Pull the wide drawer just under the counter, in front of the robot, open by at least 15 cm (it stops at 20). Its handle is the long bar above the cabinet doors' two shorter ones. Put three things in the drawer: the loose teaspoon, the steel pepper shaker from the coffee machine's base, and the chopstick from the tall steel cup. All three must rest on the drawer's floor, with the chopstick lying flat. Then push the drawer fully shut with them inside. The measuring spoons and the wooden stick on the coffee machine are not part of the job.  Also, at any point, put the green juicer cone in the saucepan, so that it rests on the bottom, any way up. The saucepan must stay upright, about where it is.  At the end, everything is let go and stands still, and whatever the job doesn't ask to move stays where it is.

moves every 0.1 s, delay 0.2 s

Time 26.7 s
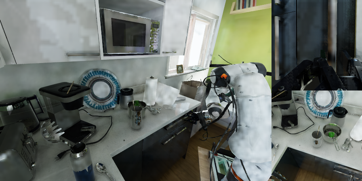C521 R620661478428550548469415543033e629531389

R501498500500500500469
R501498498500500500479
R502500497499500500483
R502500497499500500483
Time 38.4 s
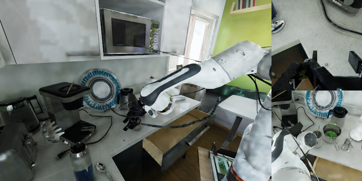C521 R479611384435576496487494599060e610512339

R441513511494503500500
R442513513494502500500
R442514515495502500500
R442515517495502500500
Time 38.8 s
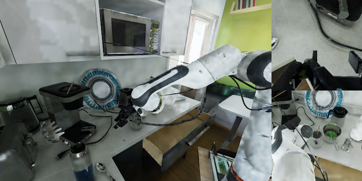C521 R464610387434575496491497600060e601515347

R444516517495501499500
R444519518495501499500
R445521517495500498500
R448522516494500498500
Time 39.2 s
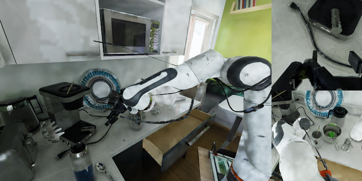C521 R451608392433574497494499600060e592521353

R459522511495499498500
R464525508496499497500
R470527505496498497500
R473528503497498497500
